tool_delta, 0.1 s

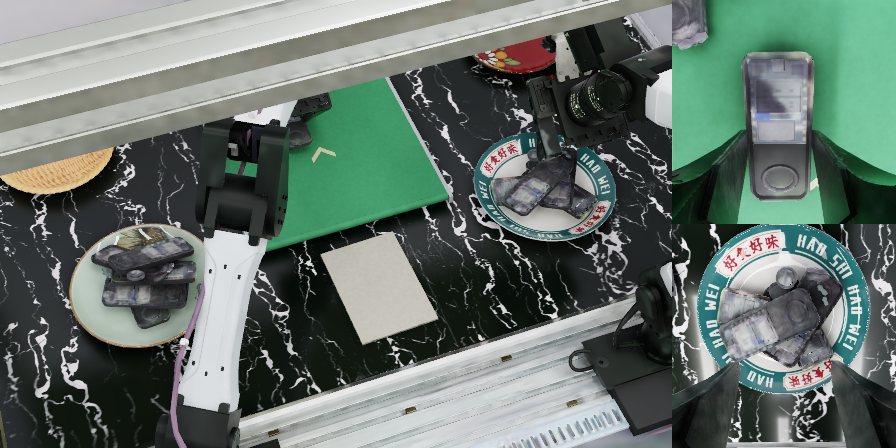R 307 1062 944, -18 83 53, 94 0 33, 64. L -74 1143 1072, -21 83 52, 93 2 35, 46. Camera 1198, 0 80 61, 100 0 0

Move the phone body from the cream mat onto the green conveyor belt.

R500500500500500500501 L507497509498502501454
